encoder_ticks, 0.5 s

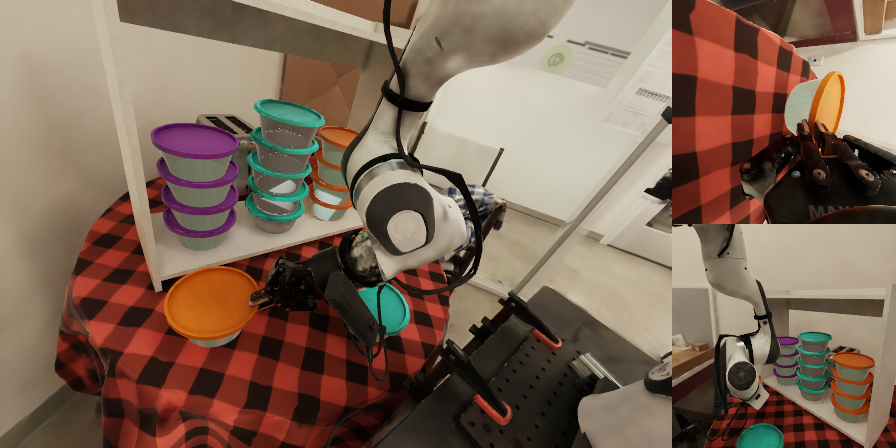R joints 20 40 -2 -134 136 132 -84, 451 250 94, 40 68 -62, 32 53 79, 11. Camera 178 415 494, 57 -61 -56, -59 -77 24
2274,2504,2030,519,3593,3550,1092,11

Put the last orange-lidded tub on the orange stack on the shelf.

2202,2208,1966,331,3445,3595,1222,0
